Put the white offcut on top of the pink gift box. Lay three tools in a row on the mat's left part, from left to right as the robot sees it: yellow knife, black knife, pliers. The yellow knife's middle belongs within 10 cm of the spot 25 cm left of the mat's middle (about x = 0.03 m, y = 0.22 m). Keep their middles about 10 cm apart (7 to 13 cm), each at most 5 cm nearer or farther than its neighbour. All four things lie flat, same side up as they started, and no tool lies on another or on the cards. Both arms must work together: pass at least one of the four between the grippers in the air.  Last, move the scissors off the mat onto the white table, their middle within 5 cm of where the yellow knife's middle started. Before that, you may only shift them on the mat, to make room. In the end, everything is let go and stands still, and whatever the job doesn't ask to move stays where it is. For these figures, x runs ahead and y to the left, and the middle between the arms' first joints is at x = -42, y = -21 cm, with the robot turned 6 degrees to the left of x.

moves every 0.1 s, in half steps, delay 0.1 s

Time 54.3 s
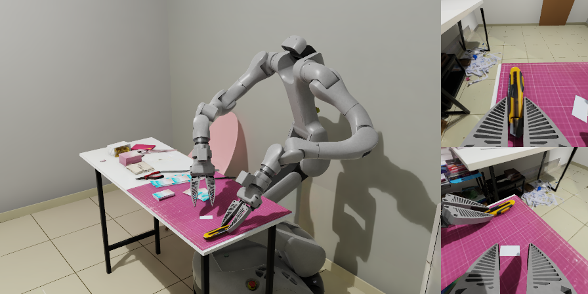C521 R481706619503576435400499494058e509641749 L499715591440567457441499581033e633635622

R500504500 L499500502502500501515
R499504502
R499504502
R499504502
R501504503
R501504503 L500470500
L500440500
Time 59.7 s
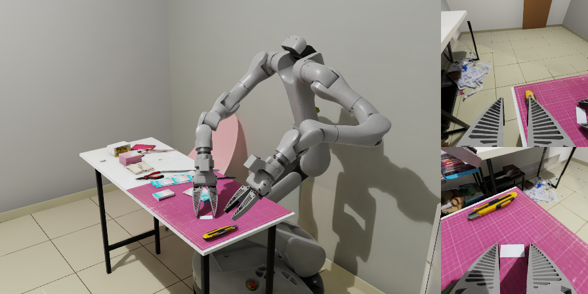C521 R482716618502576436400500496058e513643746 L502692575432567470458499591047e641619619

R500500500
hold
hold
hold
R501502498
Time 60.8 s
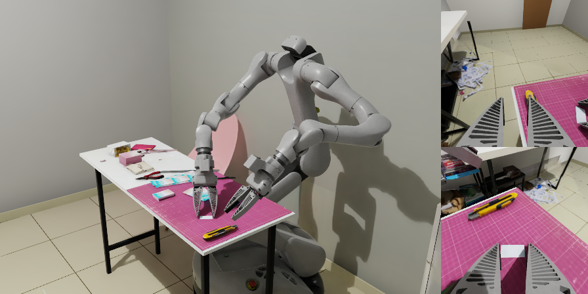C521 R482716618502576435400499496051e513643747 L502692575432567470458499591047e641619619

R499500504500500500494
R499500504500500500494
R500500500501500498494
R500500500501500498494
R497500501502502501494
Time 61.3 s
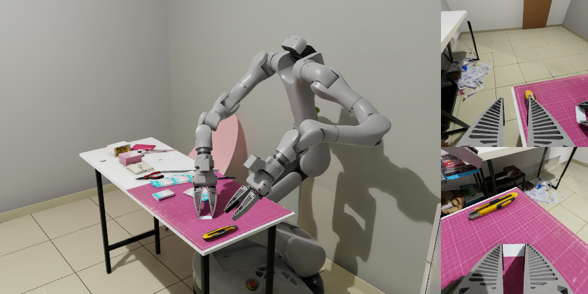C521 R482716618502576435400499496042e513643747 L502692575432567470458499591047e641619619

R499498502502502501494
R499498502500500500495
R499498502500500500507
R500486500
R501474498
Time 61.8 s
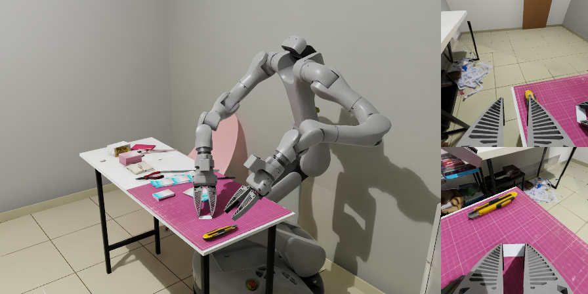C521 R482715618502577436400499496042e513643747 L502692575432567470458499591047e641619619

R499444497
R496416499
R492440497
R492476497
R494492498
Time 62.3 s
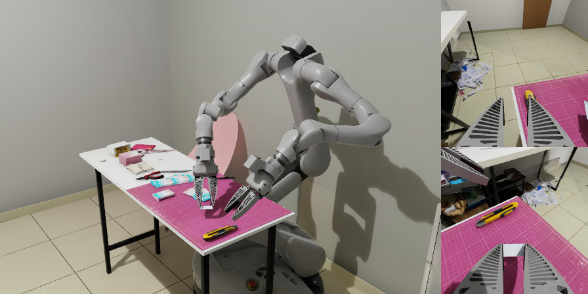C521 R483705618502576436400500496042e511641747 L502692575432567470458499591047e641619619

R496492499
R496494499
R497494497
R496496499
hold
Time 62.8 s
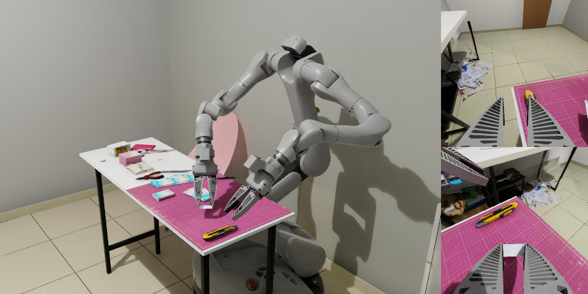C521 R482704618502576436400499496042e510641748 L502692575432567470458499591047e641619619

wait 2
R480496521500504500500
R459494543500508500500
R457502551501510498500
R462508554503510499500
R459506557503508499500
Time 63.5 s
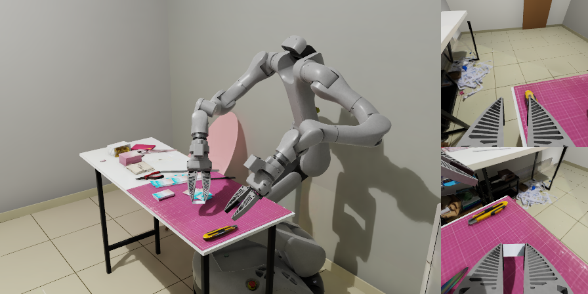C521 R473702626498576435400499502042e508642753 L502692575432567470458499591047e641619619

R463506551501508498500
R462506552501508498500
R461506556501510498500
R462506552503510499500
R464508553503508499500
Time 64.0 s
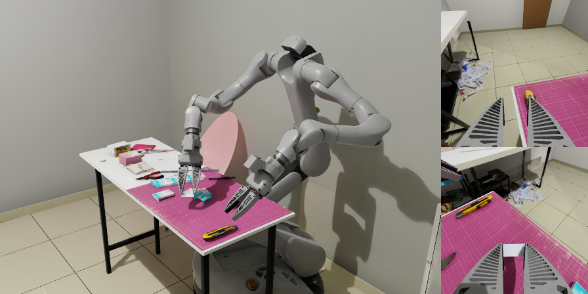C521 R461701639493576436401499510042e505643762 L502692575432567470458499591047e641619619

R459506556501508498500
R462506552501508498500
R465506551501508498500
R462504554501508498500
R465506551503508499500e489494538
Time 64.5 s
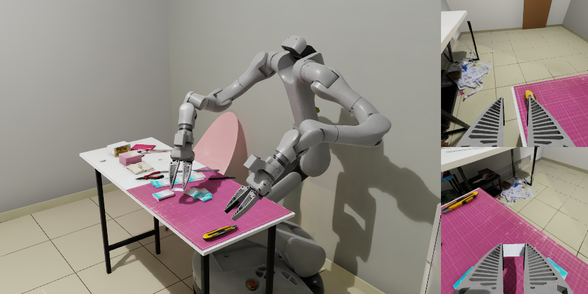C521 R449699651488576436402499518042e503643770 L502692575432567470458499591047e641619619

R465506551503508499500e489494538
R451498555501510503500
R454494547499510502500
R462502548500508500500
R460504554501508498500
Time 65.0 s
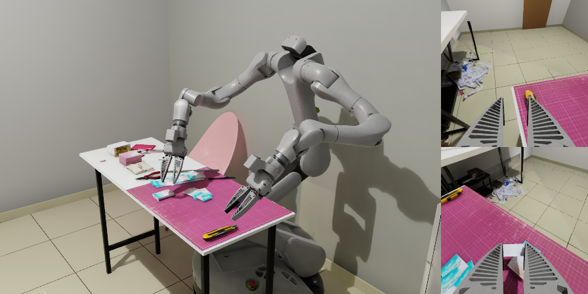C521 R439699664482577438403499526042e501642778 L502692575432567470458499591047e641619619

R463502546499508497500
R460502547498508499500
R459502551500508500500
R462504548501508498500
R463502546501508498500
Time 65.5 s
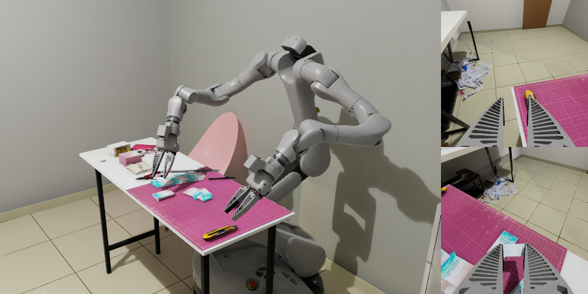C521 R428698676478577440406499534042e500640784 L502692575432567470458499591047e641619619

R457498551500510500500e493486532
R460496547500508500500e493486532
R455494554499508502500
R459494557499510502500
R467498552500510500500
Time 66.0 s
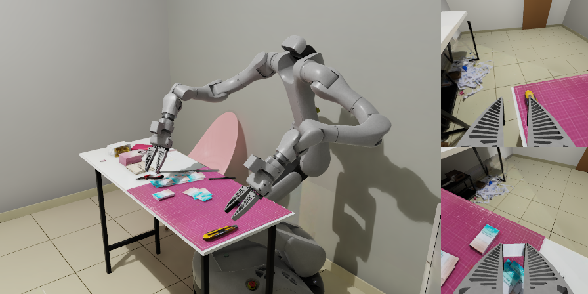C521 R417696689473576441409499541042e499638791 L502692575432567470458499591047e641619619

R476506555501508498500
R475504565501510498500
R479504560500510500500
R483506560500508500500
R483506566501510498500
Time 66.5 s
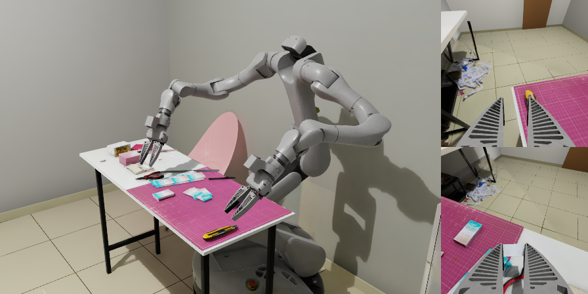C521 R410695703468576444413499549042e500637798 L502692575432567470458499591047e641619619

R481502559501510498500
R483504560501508498500
R482506570501510498500
R482506564500510500500
R483506560500510500500
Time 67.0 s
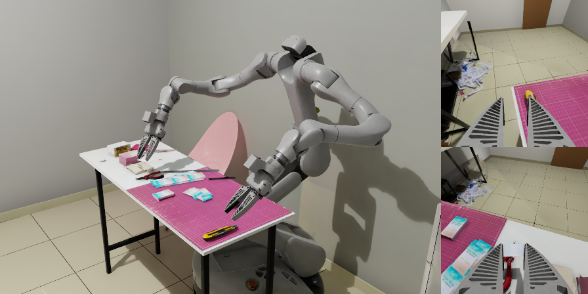C521 R404693719463576447418500557042e502635805 L502692575432567470458499591047e641619619

R481504565501510498500
R481504561502508501500
R481502561500510500500
R480502563501510498500
R481506561501510498500
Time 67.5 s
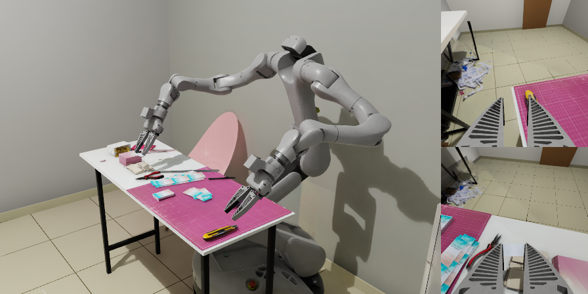C521 R398692734458577451423500564042e504634811 L502692575432567470458499591047e641619619

R479500560500510500500
R479502565500510500500
R483504560500508500500
R481502559500508500500
R479502565501510498500
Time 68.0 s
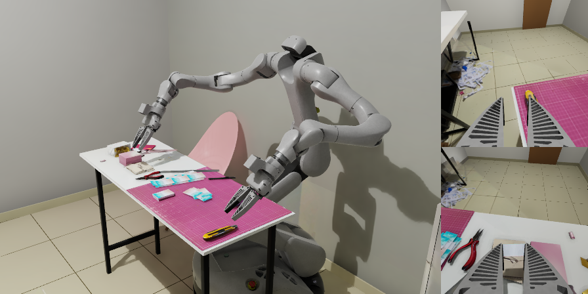C521 R392691750454576455429499571042e505632815 L502692575432567470458499591047e641619619

R481502559501510498500
R478502550500508500500
R477504541497506501500
R477504536500506500500
R482504526
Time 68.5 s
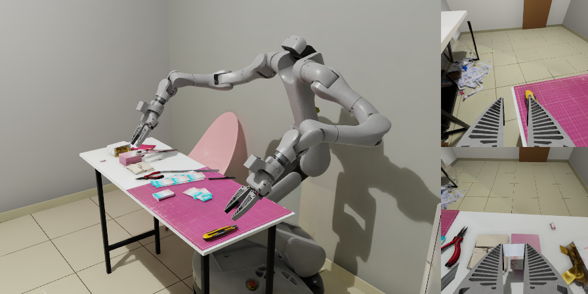C521 R386692762451577458435500576042e505630816 L502692575432567470458499591047e641619619

R484506509499502502500
R482510502
R485514499
R486510497500502500500
R489506496
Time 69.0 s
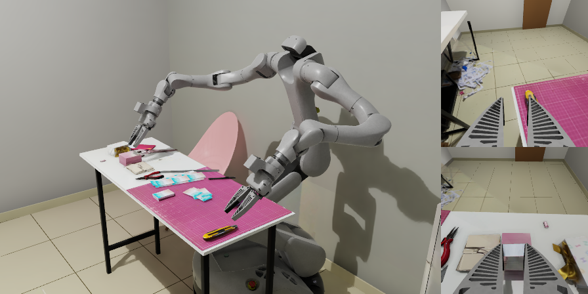C521 R382694764450576459437500577042e503630815 L502692575432567470458499591047e641619619

R490508499
R489510500
R488508498
R493504495
R497500497
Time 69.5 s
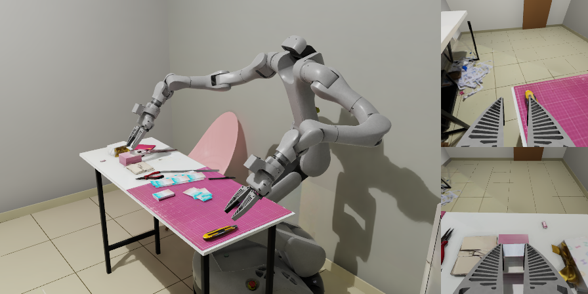C521 R380696765450577460437500578042e502630812 L502692575432567470458499591047e641619619

hold
hold
hold
hold
hold
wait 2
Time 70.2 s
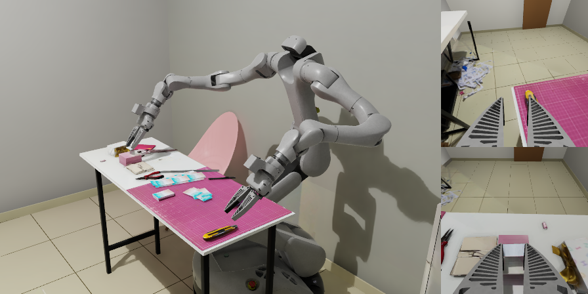C521 R380696764450576459437500578042e502630812 L502692575432567470458499591047e641619619

R497512497
R496522494
R496522492
R496518494
R497514497
R497512497
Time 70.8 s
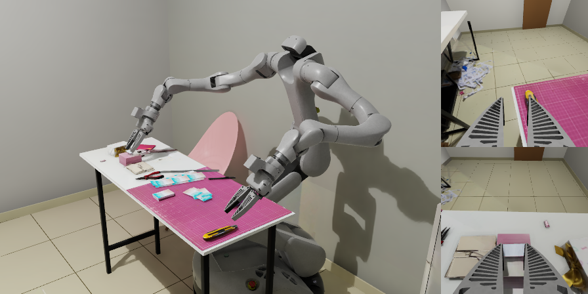C521 R379701763450577459437500578042e502632810 L502692575432567470458499591047e641619619

R497512497
R497512497
R499508497
R500504500500500500518
R500504500500500500518
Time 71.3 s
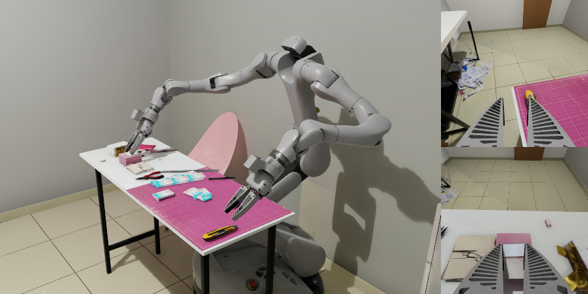C521 R379703763450576459437500577048e501632809 L502692575432567470458499591047e641619619

R500504500500500500511
hold
hold
hold
R502476501
R502450501
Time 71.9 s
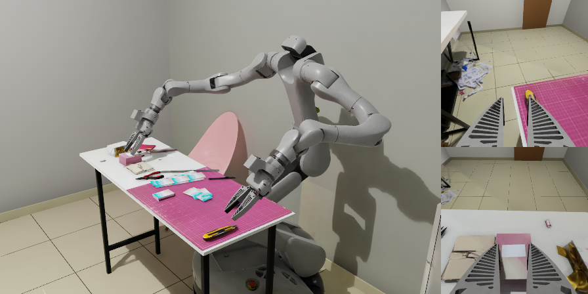C521 R379702762450576459436500577058e502633809 L502692575432567470458499591047e641619619

R512454483499504502500
R524470462497508501500
R545508450498508499495
R552524444500506500495
R546532459501504498494
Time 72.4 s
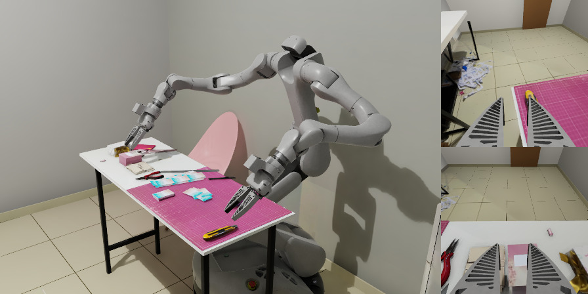C521 R382693753444574461441498581054e505635810 L502692575432567470458499591047e641619619

R545530456498504499494
R544526448497506501494
R544530452
R545530450498504499500
R544524448497508501500
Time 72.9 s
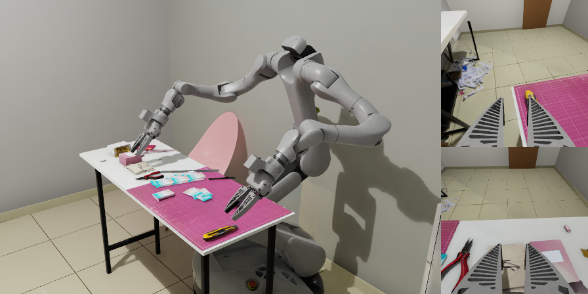C521 R390697743440571463445498584047e512645806 L502692575432567470458499591047e641619619

R548528449
R545526450498504499500
R542522447497508501500
R543524449496506499500e528526482
R543524451498504499500e528522487
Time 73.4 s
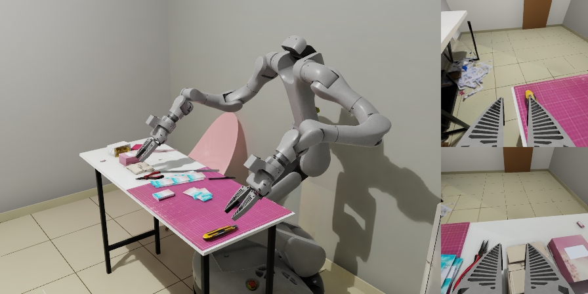C521 R400702729438570464450500587047e519654798 L502692575432567470458499591047e641619619

R534516459499506504500
R536516451497506501500
R525514471
R519512477498502499500e513508498
R519512481e515508501
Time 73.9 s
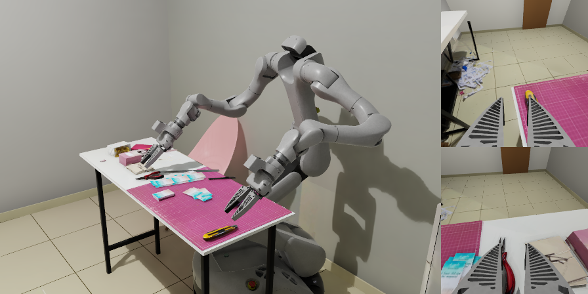C521 R405704720435568466454499589047e524658794 L502692575432567470458499591047e641619619

R517508481499502502500
R515508482
R514510486500502500500
R510506491
R510506491499502502500
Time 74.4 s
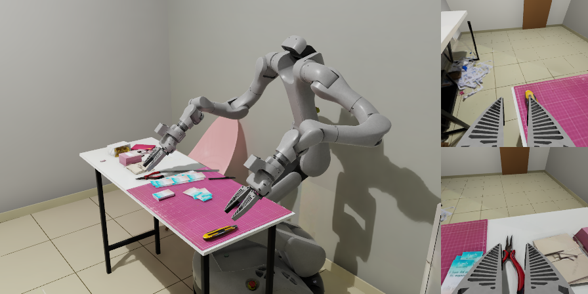C521 R408705716434567467455499589047e526660792 L502692575432567470458499591047e641619619

R512506491
R512508491
R509506493500502500500
R505504498
R504504499e499498508
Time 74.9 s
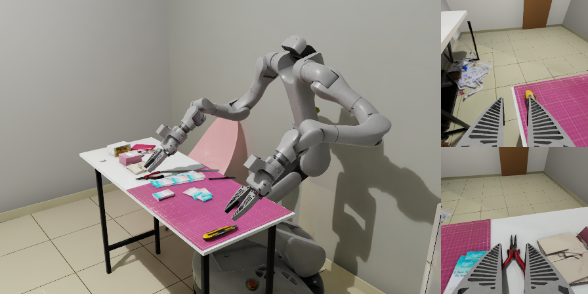C521 R410706714433567467456499590047e528660791 L502692575432567470458499591047e641619619

R503504503e497496509
R500500506
R499498504
hold
hold
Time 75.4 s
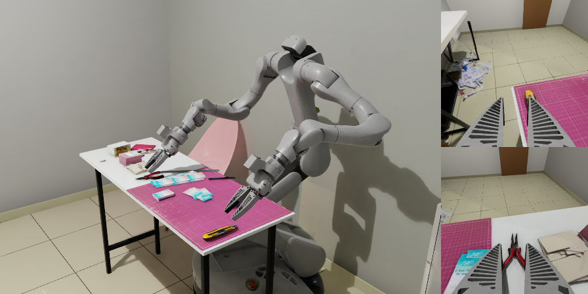C521 R410707714433567468456499590047e528660792 L502692575432567469458499591047e641619619

R492518499
R484536497
R486540497
R489532500
R494520500
R496512501
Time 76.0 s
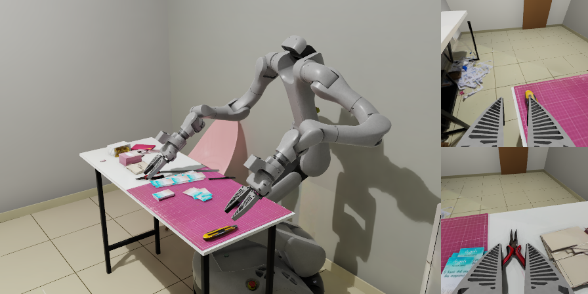C521 R408715713433567468456499590047e528660791 L502692575432567469458499591047e641619619

R498506499500500500460
R498502499500500500460
R498500499500500500474
R498500499500500500476
R498500499500500500476
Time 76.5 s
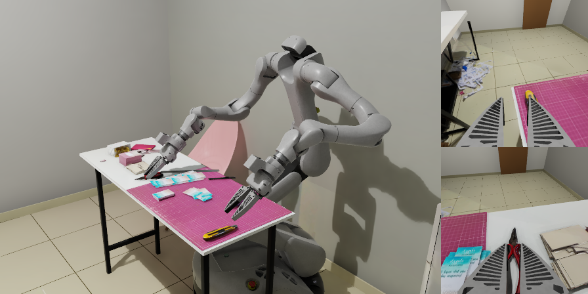C521 R408716714433567468456499590025e528660791 L502692575432567469458499591047e641619619

R501500498500500500476
R501486498
R501472498
R500450500
R500436500
R501458498
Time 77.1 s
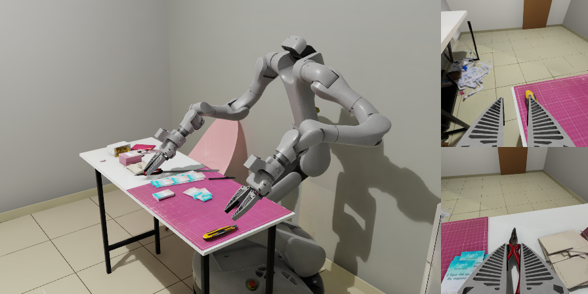C521 R407707714433567468457500590025e527660791 L502692575432567469458499591047e641619619

R501486496
hold
hold
hold
hold
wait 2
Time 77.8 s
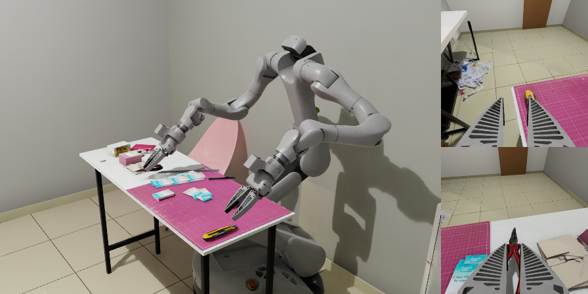C521 R408705713433567468456499590025e526660789 L502692575432567469458499591047e641619619

hold
R521496478500496500490
R539492454500494500490
R545496450498494499490
R547500451498492499490
R552504448501492498490
R548504453501494498490
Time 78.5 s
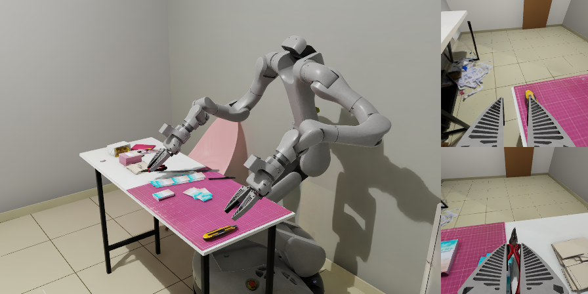C521 R416702702434566464452499588025e528661786 L502692575432567469458499591047e641619619

R548500449501492498490
R553500446501492498490
R547498451501492498490
R545498450500494500490
R548498447500492500490
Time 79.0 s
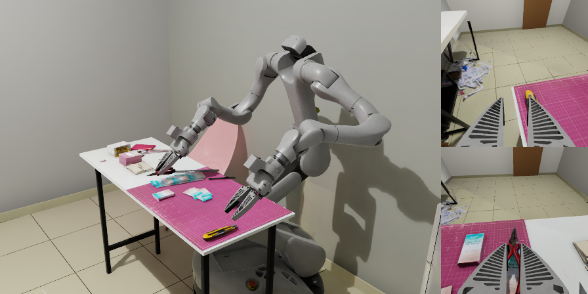C521 R428701690437567461447499585025e531663780 L502692575432567469458499591047e641619619

R544496452498494499490e510504484
R544498454500494500490
R546496446500492500490
R539492450498494499490
R538494452500494500490
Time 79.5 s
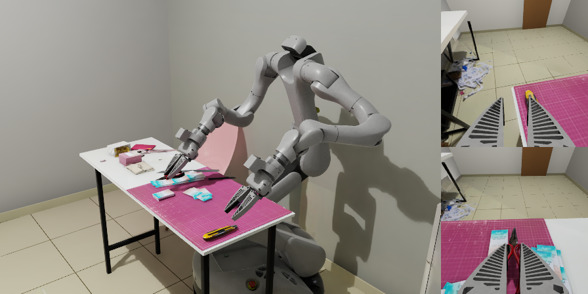C521 R439700677439567457442500581025e534664775 L502692575432567469458499591047e641619619

R546498446500492500490
R540500453500494500490
R537504454500494500490e525502466
R544506448500494500490e527502465
R552512448501492498490
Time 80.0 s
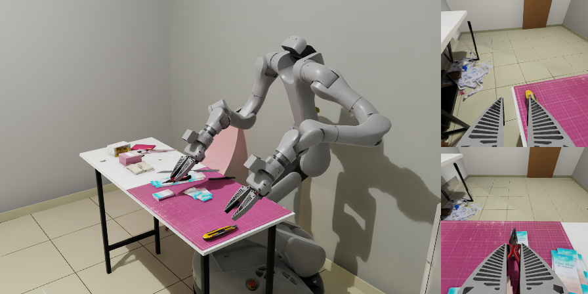C521 R449699664442566453437500578025e538664769 L502692575432567469458499591047e641619619

R546514453501494498490
R543512451500494500490
R540508453
R536506453498496499490e528498469
R542506447498494499490e529498466
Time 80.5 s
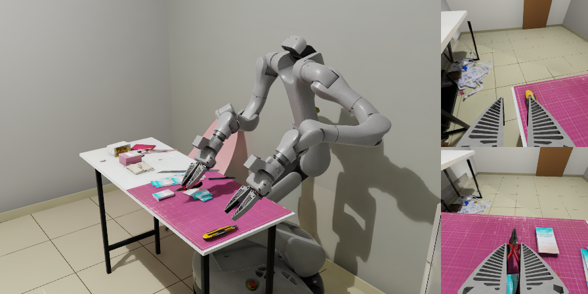C521 R459701653444566450433499574025e542664763 L502692575432567469458499591047e641619619

R551514450501492498490
R549516451501492498490
R546512448500494500490
R539504450498494499490
R535510455e524494474
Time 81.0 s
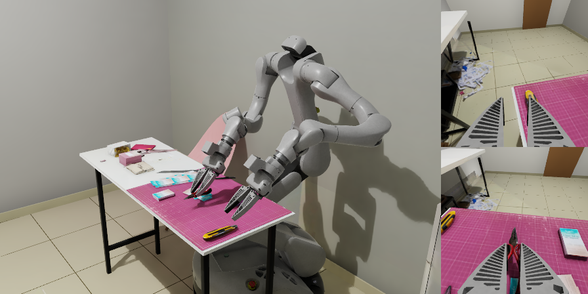C521 R472704640448567447428500569025e546663756 L502692575432567469458499591047e641619619

R530516457499496502490e525496477
R540520459499494497490
R524514479
R513518488
R510524489
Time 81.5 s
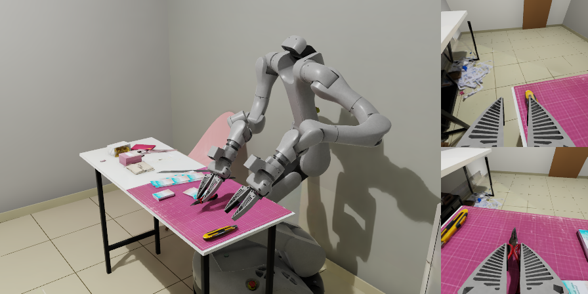C521 R476707633450567446426499568025e549662753 L502692575432567469458499591047e641619619

R510524491
R509520493500498500490
R509518493
R504516495e513502500
R501512496e513502498
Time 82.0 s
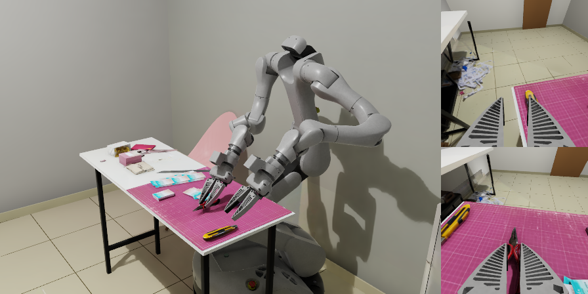C521 R478711632450567445426499567025e550662753 L502692575432567469458499591048e641619619

R510514495
R508514496
R508512496498500499522
R507510498498500499522
R504508499500500500520
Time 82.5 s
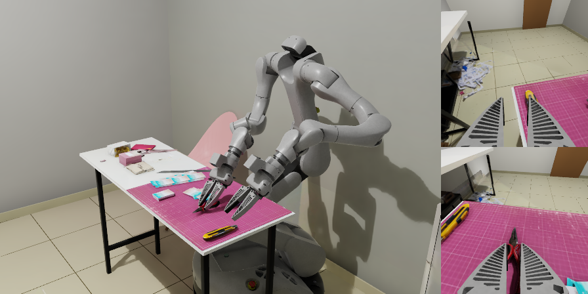C521 R478713631450567445426500567041e551662753 L502692575432567469458499591047e641619619

R504508501
R504506499
R504504499
R504504499
R502504501
hold
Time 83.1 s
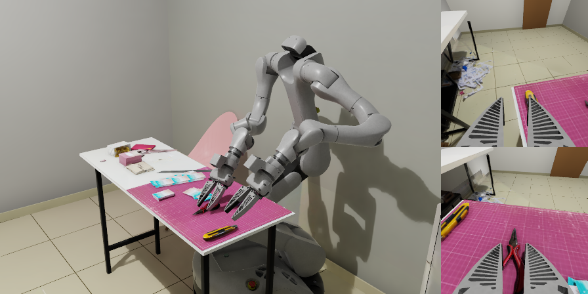C521 R479714631450567445426499567044e551662753 L502692575432567469458499591048e641619619

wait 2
R503474499
R501448498
R504448512500488500500
R508458526502476501500
R500476542505468504491
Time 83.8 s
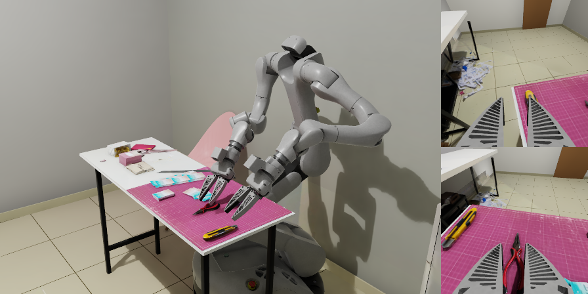C521 R481705633455567441420500561044e547662756 L502692575432567469458499591048e641619619

R497484545505464504491
R494490553507462505495
R491490556506462506500
R491490556506462506500e381462598
R489490555506462506500e379446597
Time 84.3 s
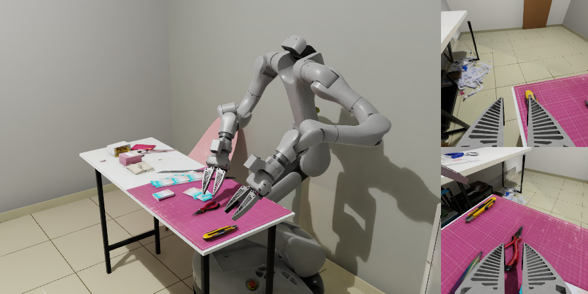C521 R487704643479569431404499528035e527659774 L502692575432567469458499591048e641619619

R474482555505464510500
R482482551504462508500
R483482549504462508500
R478480550504464508500
R483478547502464507500
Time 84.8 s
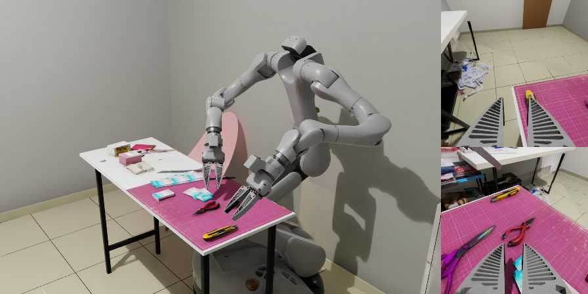C521 R489703656502571430400495492035e507645793 L502692575432567469458499591048e641619619

R484480545502464507500
R488482547502462505500
R488482545502462505500
R487484542502462505500
R492486542502462505500
